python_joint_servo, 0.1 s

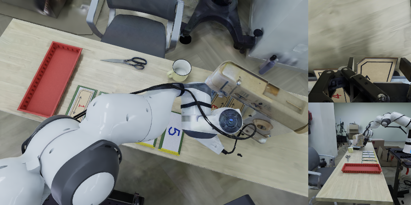R joints -12 64 -38 -83 66 141 -57, 567 -502 72, 25 -10 -96, 37 93 0, 80. Camera 302 -248 910, 34 1 -94, 21 -98 6
arm.servo_j([-0.206, 1.123, -0.666, -1.451, 1.145, 2.461, -0.991])
arm.gripper.move(0.080)

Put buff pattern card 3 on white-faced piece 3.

arm.servo_j([-0.215, 1.141, -0.663, -1.421, 1.146, 2.456, -0.981])
